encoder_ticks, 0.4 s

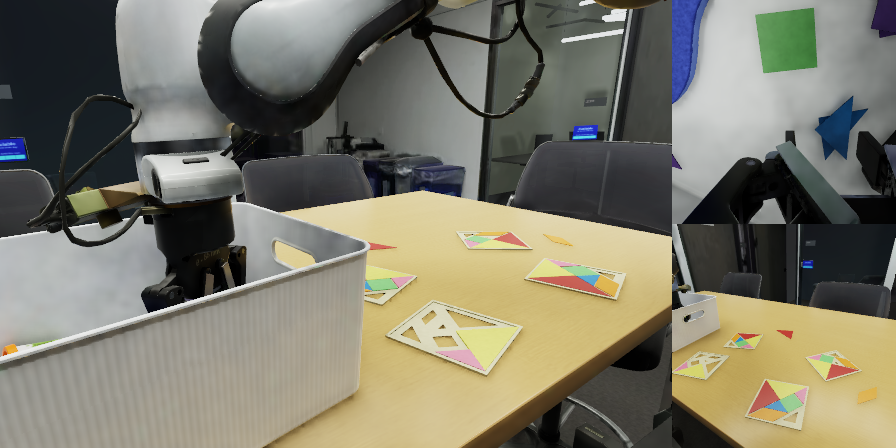R joints 3 43 53 -101 -40 121 -153, 428 481 40, -1 -2 -100, 71 -71 1, 50. Camera 26 535 273, 86 -45 -26, -47 -88 -2
2085,2540,2652,896,1592,3428,306,50

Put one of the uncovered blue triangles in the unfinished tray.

2068,2558,2654,880,1563,3459,315,50
